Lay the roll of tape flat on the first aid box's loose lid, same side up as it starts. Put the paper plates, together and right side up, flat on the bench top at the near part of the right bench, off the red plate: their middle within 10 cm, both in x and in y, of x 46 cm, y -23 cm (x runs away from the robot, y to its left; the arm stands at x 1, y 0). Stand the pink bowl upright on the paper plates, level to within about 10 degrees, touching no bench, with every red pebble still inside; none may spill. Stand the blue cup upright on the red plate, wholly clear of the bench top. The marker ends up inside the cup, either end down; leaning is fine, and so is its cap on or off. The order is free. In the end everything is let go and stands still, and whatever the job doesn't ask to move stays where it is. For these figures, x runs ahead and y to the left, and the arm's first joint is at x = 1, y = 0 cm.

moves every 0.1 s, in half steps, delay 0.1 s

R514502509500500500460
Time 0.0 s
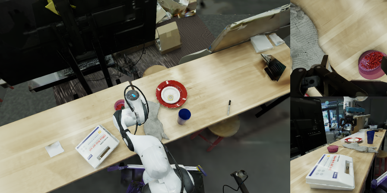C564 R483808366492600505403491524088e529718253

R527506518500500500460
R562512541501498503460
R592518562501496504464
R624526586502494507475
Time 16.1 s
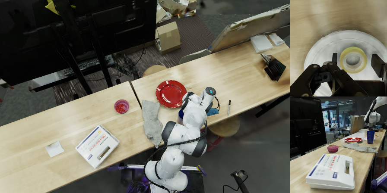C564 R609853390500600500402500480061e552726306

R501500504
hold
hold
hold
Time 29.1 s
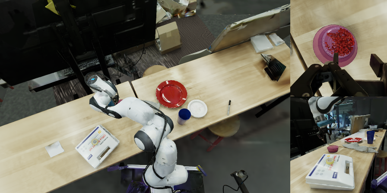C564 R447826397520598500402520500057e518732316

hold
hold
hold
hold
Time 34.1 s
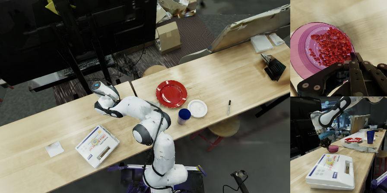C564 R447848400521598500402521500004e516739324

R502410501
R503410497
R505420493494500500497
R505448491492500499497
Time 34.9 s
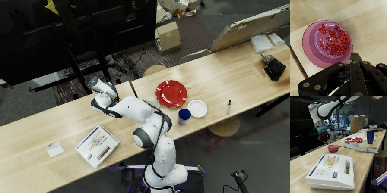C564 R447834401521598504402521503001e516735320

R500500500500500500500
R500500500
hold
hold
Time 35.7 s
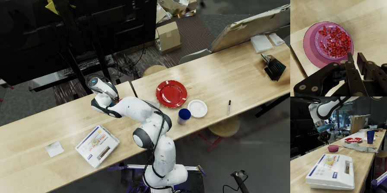C564 R447834401521598503402521502024e516735320

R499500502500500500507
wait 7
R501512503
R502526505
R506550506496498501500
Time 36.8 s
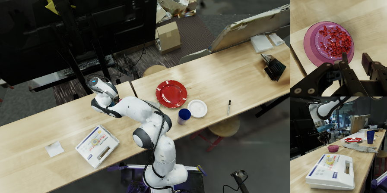C564 R447834401522598503402522502031e516735320

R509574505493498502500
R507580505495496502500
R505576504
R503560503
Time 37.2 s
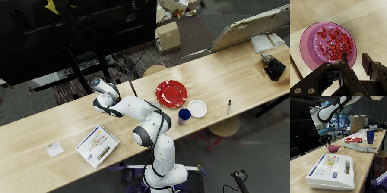C564 R449843402521598500402521502031e516737322

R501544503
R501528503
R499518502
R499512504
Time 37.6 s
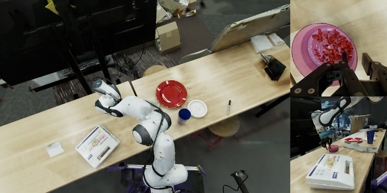C564 R449847401520598499402520502031e516739324

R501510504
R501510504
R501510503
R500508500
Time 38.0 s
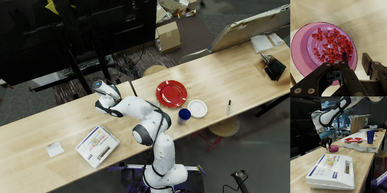C564 R449848402521598500402521501031e516739324

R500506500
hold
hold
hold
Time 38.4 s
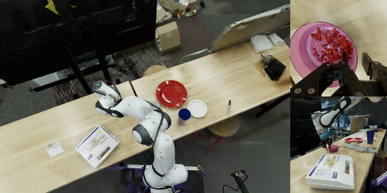C564 R449849402521598501402521500031e516739325

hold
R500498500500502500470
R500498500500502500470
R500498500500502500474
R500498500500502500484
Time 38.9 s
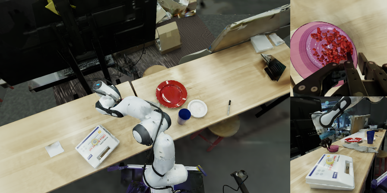C564 R449849402521598501402521500011e516739325

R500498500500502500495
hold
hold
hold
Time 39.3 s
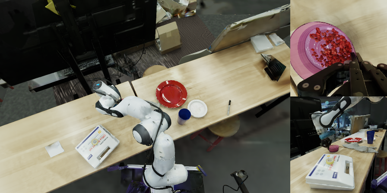C564 R449849402521598501402521501003e516739325

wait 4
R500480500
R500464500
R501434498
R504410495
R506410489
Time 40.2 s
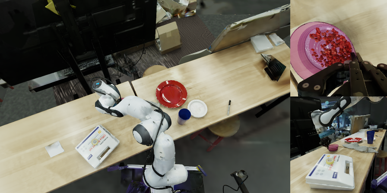C564 R448844403520598502402520502003e516738323

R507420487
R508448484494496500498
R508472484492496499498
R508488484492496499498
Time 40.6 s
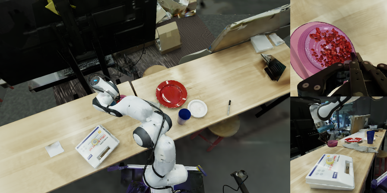C564 R448835404520598504402520503003e516736321

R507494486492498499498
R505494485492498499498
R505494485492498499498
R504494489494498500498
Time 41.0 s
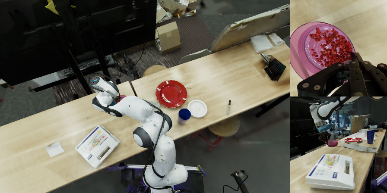C564 R449835402521598501402521502003e517735320

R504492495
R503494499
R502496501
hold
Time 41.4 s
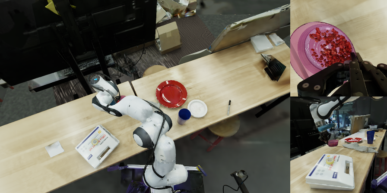C564 R449834402521598500402521501003e517735320

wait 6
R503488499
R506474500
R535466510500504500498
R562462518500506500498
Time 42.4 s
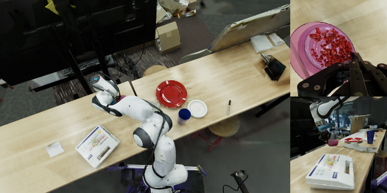C564 R450832402521598500402521501003e517734319

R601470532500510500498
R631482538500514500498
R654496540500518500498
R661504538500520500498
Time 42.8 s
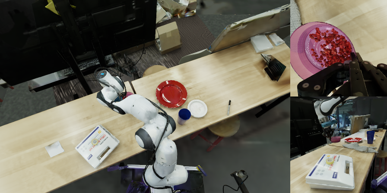C564 R466827408521598498403521508003e521732317

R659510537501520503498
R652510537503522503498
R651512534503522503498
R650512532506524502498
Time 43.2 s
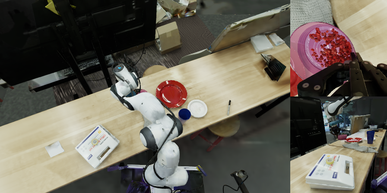C564 R492827415521597494404522520003e528729315

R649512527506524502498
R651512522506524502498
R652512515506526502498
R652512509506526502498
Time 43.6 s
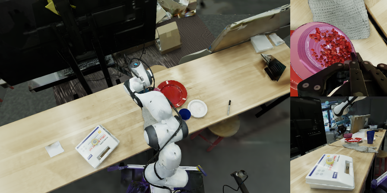C564 R513827419521597492408522531003e533728314

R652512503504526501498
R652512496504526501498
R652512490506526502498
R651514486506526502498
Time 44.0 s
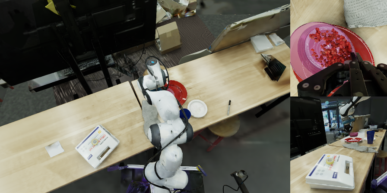C564 R541827419519597488414523546003e539728312

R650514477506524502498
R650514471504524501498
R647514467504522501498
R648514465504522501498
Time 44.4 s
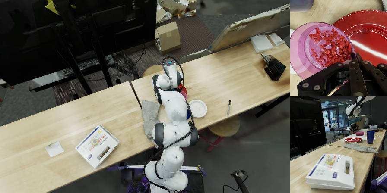C564 R565828415517597486421522558003e544727311

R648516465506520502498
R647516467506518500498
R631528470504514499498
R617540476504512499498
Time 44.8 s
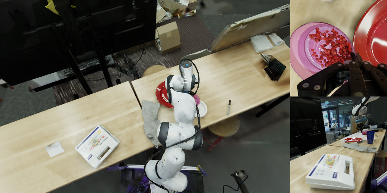C564 R589828409516598484428522566003e549727309

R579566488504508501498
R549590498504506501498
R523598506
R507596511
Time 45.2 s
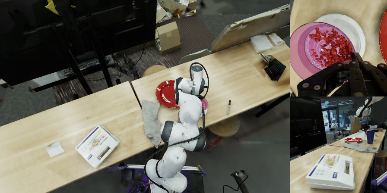C564 R600833406515598484431522569003e552728310

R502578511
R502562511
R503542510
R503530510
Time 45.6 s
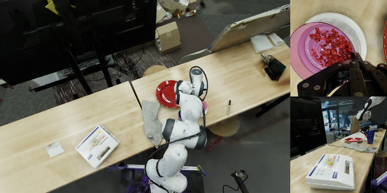C564 R600842406513598484430521569003e554730313

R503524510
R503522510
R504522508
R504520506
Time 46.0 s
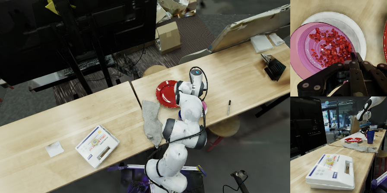C564 R600843407513598485431520569003e554731313

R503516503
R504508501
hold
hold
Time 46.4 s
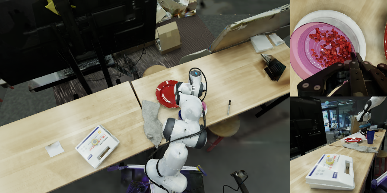C564 R600846407514598485431521570003e554731314

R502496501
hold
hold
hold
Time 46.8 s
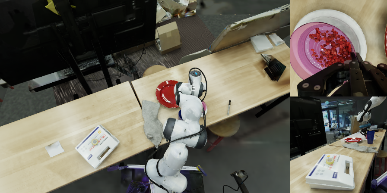C564 R600846407515598486431521570003e555731314

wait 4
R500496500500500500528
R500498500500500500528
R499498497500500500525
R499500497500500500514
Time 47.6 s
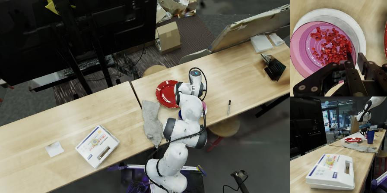C564 R600845408515598486431520570025e555731314

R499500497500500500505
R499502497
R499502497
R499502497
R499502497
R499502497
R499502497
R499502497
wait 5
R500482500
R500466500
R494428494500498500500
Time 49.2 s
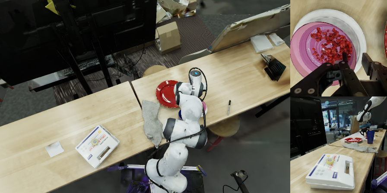C564 R600844408515598486431520570030e554730313

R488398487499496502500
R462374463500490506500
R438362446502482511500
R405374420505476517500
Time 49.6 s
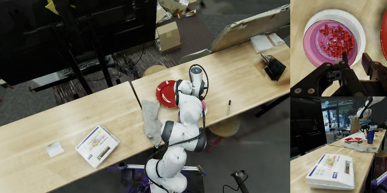C564 R599829406516598489430519568030e549726305

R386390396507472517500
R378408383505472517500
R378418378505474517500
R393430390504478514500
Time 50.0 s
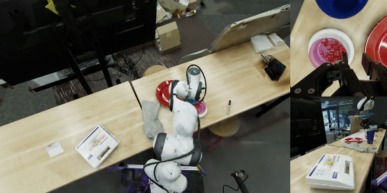C564 R584813394512599494421513560030e539718288

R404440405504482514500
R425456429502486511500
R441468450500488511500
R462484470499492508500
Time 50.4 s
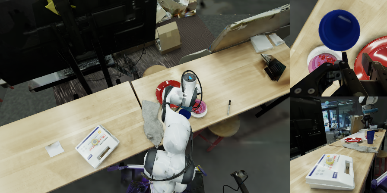C564 R573805382510600497417510555030e531716273

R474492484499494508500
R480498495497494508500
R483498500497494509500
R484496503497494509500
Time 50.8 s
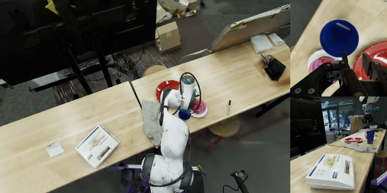C564 R572805380510599497417510554030e529716270

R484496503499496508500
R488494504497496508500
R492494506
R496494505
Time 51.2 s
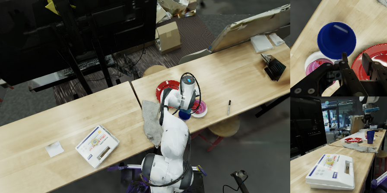C564 R570805379507600497415507553030e529716270

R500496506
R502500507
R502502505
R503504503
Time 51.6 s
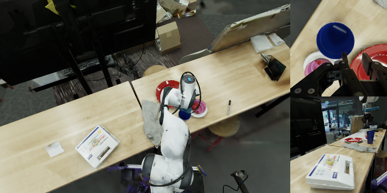C564 R569804380506600496415507552030e529716270

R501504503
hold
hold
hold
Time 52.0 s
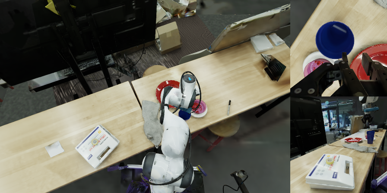C564 R570805380506600496415507552030e530716271

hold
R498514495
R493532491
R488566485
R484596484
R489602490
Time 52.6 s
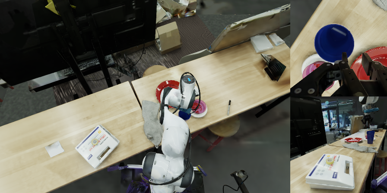C564 R569808379505600495415507552030e530716271

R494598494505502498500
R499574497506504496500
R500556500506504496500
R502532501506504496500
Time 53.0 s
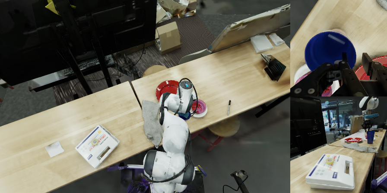C564 R568822378504600494414507551030e531716274

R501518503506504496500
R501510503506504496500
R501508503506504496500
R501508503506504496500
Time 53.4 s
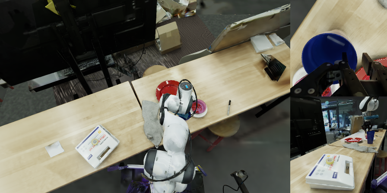C564 R568823378504600494414507551030e532716274

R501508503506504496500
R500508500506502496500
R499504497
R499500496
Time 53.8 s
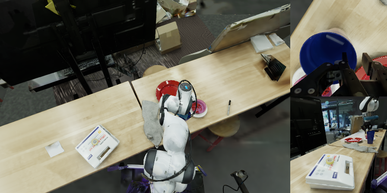C564 R568825379505600496415506553030e532716274

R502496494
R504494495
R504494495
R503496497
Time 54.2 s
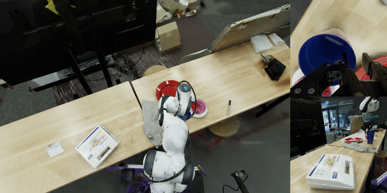C564 R567825378505600497415506553030e531716273

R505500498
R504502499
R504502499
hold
